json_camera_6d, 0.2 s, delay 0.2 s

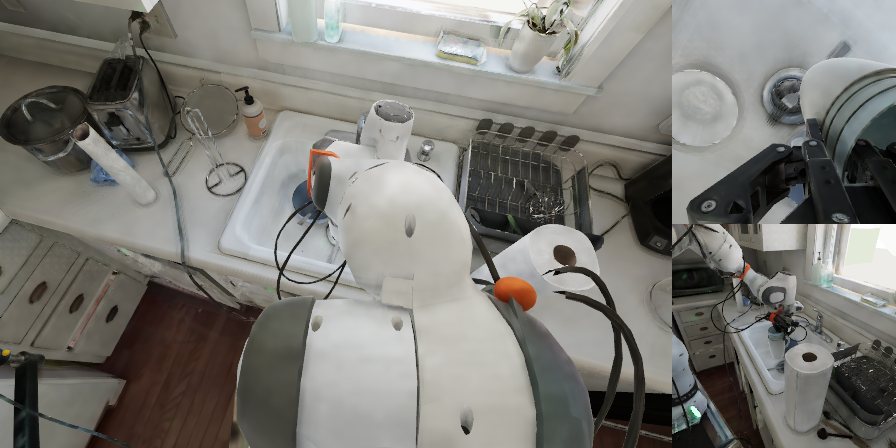R 66 -42 834, -9 44 89, -92 30 -24, 10. Camera 809, 1 -45 -89
{"arm": {"position": [0.066, -0.042, 0.834], "rotation": [0.373, 0.847, -0.380, -0.923, 0.299, -0.240], "gripper": 0.010}}

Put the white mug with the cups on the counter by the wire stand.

{"arm": {"position": [0.003, -0.057, 0.800], "rotation": [0.338, 0.860, -0.382, -0.937, 0.268, -0.226], "gripper": 0.000}}
